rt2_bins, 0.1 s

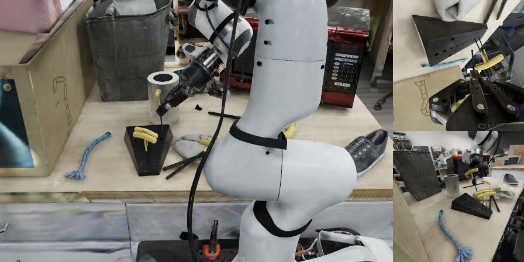R 444 225 136, -42 70 -57, -90 -24 37, 4. Camera -546 159 687, 85 -3 -53, -3 -100 0

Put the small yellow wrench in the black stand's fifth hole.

0 127 132 126 129 127 129 255
